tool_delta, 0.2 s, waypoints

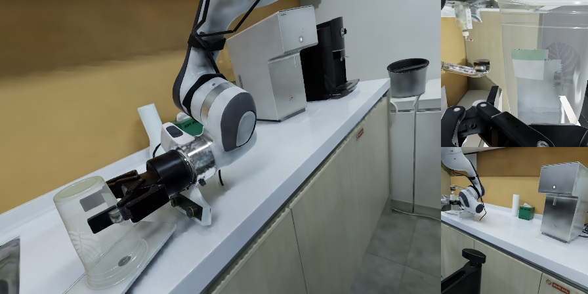R -241 138 265, -77 -3 -64, 64 0 -77, 83. Camera 254, -8 31 95, 97 26 0

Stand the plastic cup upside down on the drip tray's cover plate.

R491505455499500500501
